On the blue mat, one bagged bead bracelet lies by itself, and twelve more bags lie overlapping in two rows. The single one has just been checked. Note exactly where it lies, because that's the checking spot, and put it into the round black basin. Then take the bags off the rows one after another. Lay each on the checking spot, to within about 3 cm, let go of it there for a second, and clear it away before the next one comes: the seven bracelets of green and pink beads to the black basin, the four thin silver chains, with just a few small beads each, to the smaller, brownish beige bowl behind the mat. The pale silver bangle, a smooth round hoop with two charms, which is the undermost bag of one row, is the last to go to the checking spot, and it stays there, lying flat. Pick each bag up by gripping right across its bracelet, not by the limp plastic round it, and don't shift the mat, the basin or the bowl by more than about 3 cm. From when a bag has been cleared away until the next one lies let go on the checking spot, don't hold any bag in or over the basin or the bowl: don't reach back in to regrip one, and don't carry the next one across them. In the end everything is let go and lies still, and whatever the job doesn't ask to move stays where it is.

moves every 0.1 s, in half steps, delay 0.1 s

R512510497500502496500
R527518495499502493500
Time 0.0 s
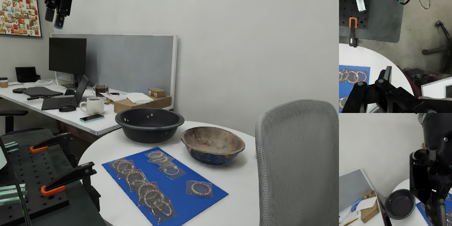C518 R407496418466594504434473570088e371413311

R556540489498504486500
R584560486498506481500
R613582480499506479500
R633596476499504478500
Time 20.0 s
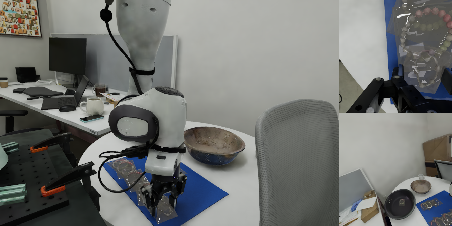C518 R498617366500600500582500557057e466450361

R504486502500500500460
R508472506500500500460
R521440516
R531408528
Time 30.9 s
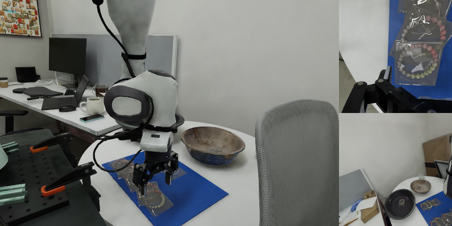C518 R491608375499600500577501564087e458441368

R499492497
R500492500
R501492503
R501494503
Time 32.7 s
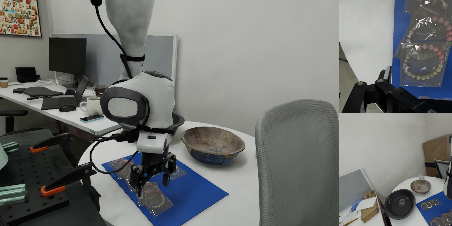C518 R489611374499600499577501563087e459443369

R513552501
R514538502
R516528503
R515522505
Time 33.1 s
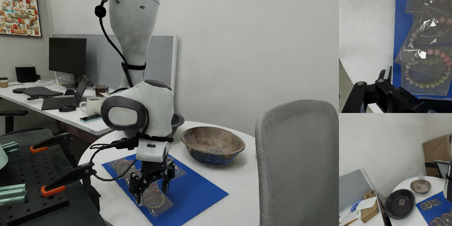C518 R490615374499600499578502563087e462448369

R511518501503502499460
R506514501503500499460
R503508499500500500460
R500502500500500500460
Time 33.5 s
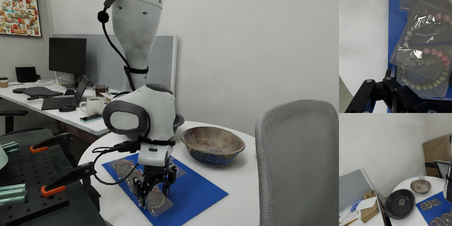C518 R491617375500600500578500563070e463450368

R503484503500500500460
R508470506500500500460
R525438514500500500460
R536406521
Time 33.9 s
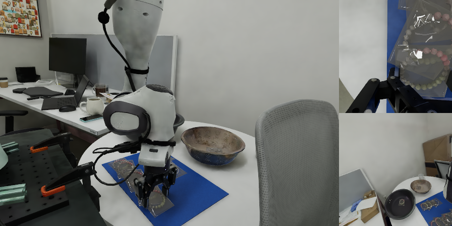C518 R493617375501600501578499562066e462448368

R561390535
R577386547
R601420562
R614456573497504505490
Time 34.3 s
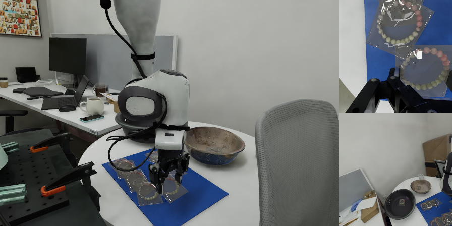C518 R506604381502600501577497564066e458443371

R612502567497504505490
R607536559496504505490
R582564538493502506490
R562580524493502506490
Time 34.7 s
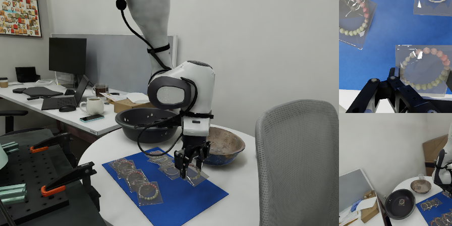C518 R522604391502600503577496564066e457447376

R536574512493502506490
R521562507494502504490
R509542504494504504490
R505524503496504505490
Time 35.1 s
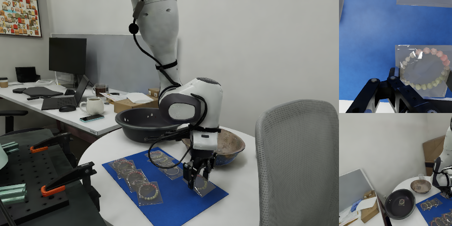C518 R526614392501600502577498564066e461457378

R503508503497504503490
R501498503497504503490
R499492502497504503490
R499492502497504503490
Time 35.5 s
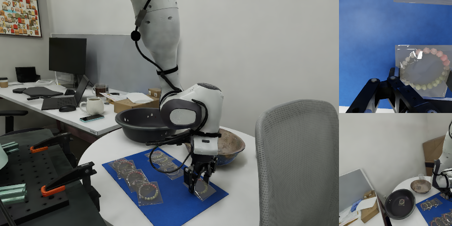C518 R527617392501600502577498564066e462460379

R497494501496504505522
R497494501496504505522
R496498500496502505522
R495502502497500503515
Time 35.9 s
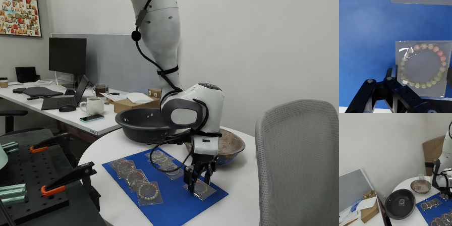C518 R527617393501600501578499563077e462460379

R495502502497500501506
R494502499
R496502498
hold
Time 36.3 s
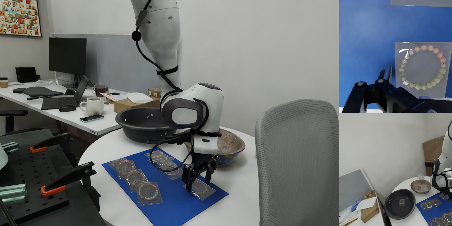C518 R527618393500600501578499563088e462460379

hold
hold
hold
hold
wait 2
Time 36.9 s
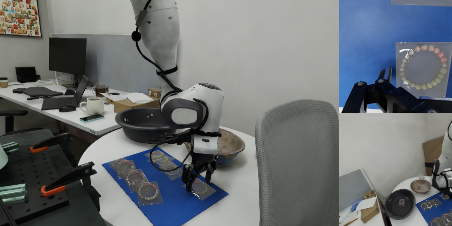C518 R527618393500600500578500563088e462460380

hold
hold
hold
R500500500500500500460
R499500502500500500460
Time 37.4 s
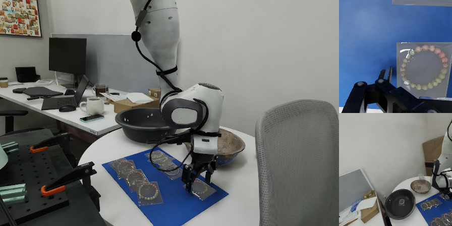C518 R527618393500600500578500563086e462460380

R499500502500500500460
R499500502500500500460
R499484502500500500460
R499468502500500500460
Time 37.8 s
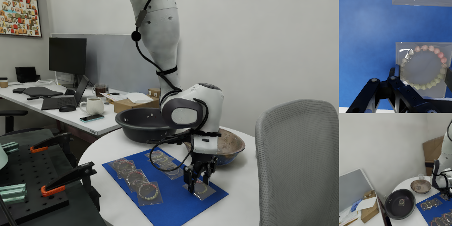C518 R527618393500600500578500563065e462460380

R491432514502500501460
R486398526
R467366553502496501490
R450346574502490501490
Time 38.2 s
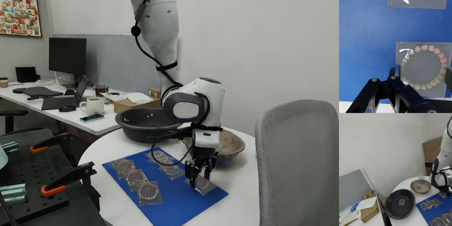C518 R528612395501600500578500563065e459456381

R430346593502480496490
R420352602503474495490
R408374607503466493490
R405392610503460493490
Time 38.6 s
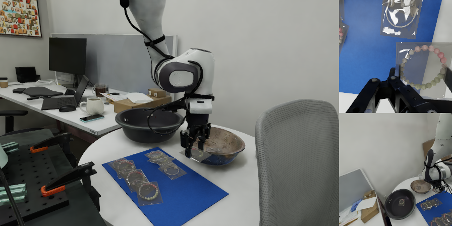C518 R522592412503600501571497571065e448442385

R402420616503456493490
R402440620504452491490
R402462624505448489490
R405476628507446485490
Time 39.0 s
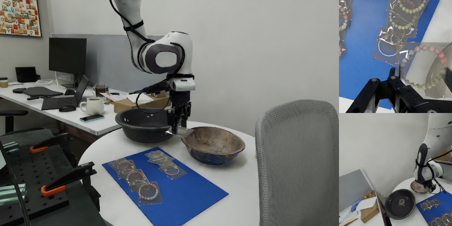C518 R508581431506600503553494585065e436434388

R409484634509442485490
R413488636510438483490
R415490639510438483490
R419494641510438483490
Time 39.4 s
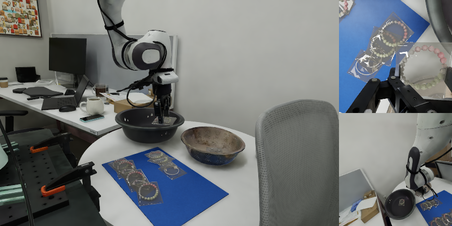C518 R493579452510599507527490596065e429433393

R425506648509438485490
R431518653509440485490
R443540656509442485490
R453558659509444485490
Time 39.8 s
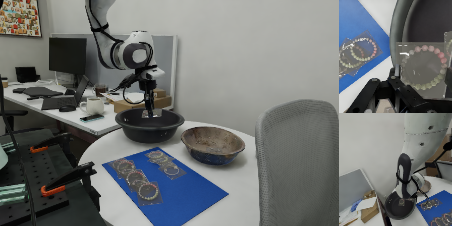C518 R477580476514598514495487599065e423438400

R465584656511448485490
R474602656510452487490
R484614649510460489490
R491618643511466490490
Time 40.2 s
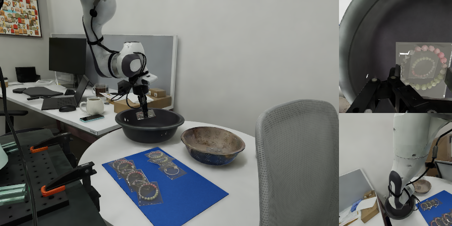C518 R470591495515597518472486595065e421452409

R497610629510476492490
R499600616509484495490
R505582593508490497490
R507568574505492498490
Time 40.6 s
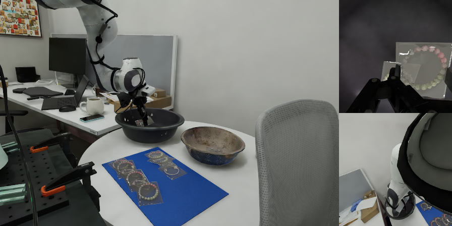C518 R468605508516596522464485592065e421468415

R510548553504494500490
R513536539
R512520527
R510510520
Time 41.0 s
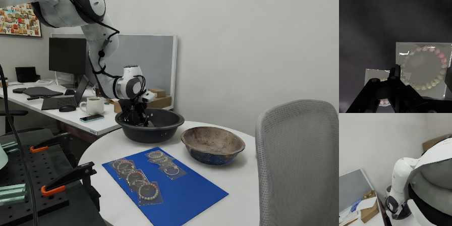C518 R468613515516596523462485591065e421480417

R511504514
R509500509
R510500507502498501523
R509500504502498501523
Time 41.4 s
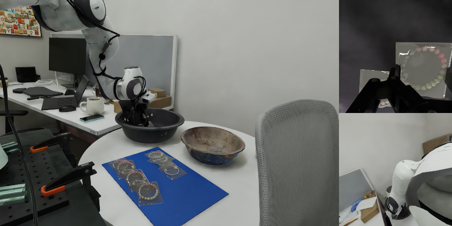C518 R468613516516596523462484591065e421483417

R507502503502498501523
R504502502501498503516
R499502502501500503506
R495502502
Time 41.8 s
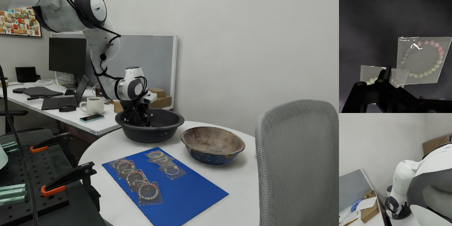C518 R470613516517596524461484591088e422483417

R492500503
R493500501
R496500500
hold
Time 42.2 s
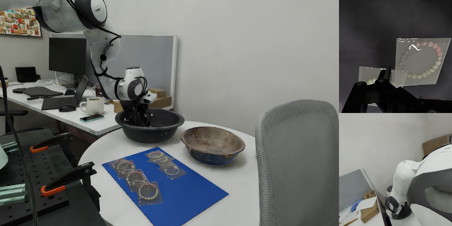C518 R469613516516596524461484591088e422483417

hold
hold
R498484495
R496468489
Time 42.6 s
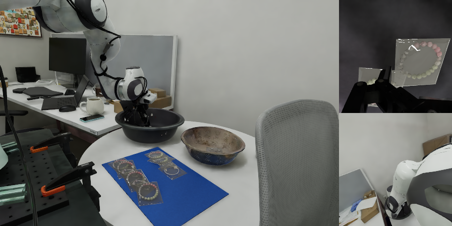C518 R469613516515596524462483591088e422483417

R492436470
R489406448
R484374415499510502500
R479352389498520504500
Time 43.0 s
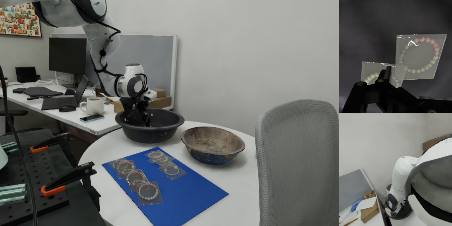C518 R469606515515596524462483591088e422474416

R481350356497534505500
R483356333497544507500
R493382311496556509500
R500406297498562510500
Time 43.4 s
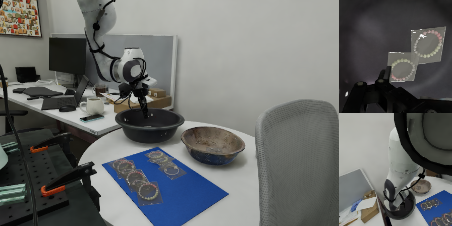C518 R469590501514597521476483596088e420455411

R511436291498570510500
R517456292498574510500
R521470298498576510500
R522476305500578509500
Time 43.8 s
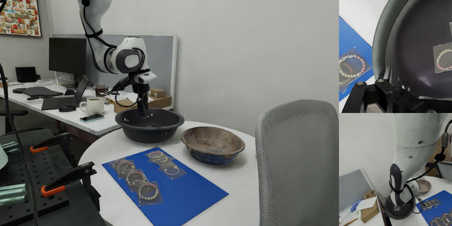C518 R473583471512599511513487598088e418438402

R523486312500580509500
R524494315500580509500
R523508319500580509500
R523518323500578509500
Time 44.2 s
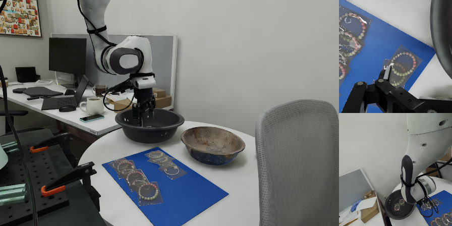C518 R478586444508600505550492586088e421433396

R520530329501576507500
R518540334501574507500
R517546340502568505500
R520554344500562504500
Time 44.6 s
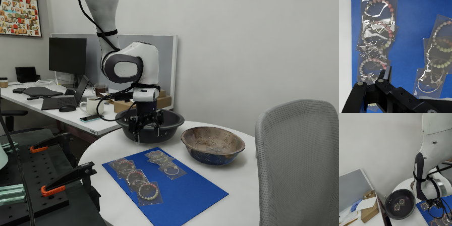C518 R480592422503600501575497566088e429432392

R521558345498554504500
R522562347497546501500
R523556365499530497500
R520550381498516495500
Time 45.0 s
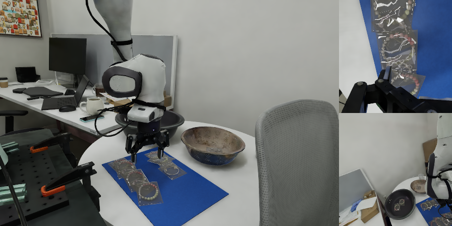C518 R483602396497600501591502542088e443436383

R515536410498508495500
R512524435499504493500
R508510464499502493500
R506500483499500493500
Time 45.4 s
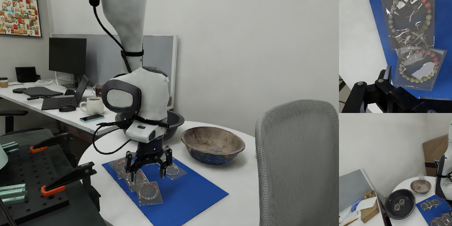C518 R485608385497600501592503539088e453441377

R506494492499500493500
R505492494497500492500
R506492492497500492500
R508492488497500492500
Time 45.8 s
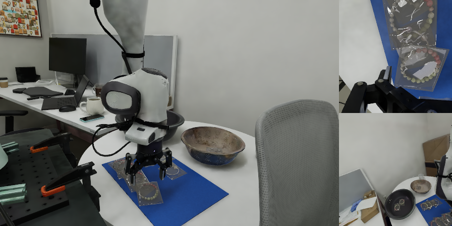C518 R485608385497600501592502539088e454441376

R503494488498500495500
R500494491
R498496495
R500496500
